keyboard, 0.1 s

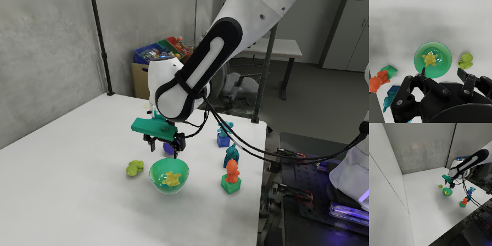R -73 481 549, -4 100 -2, -93 -3 36, 88. Camera 641, 0 53 85, 100 0 0

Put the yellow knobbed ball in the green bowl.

> f1
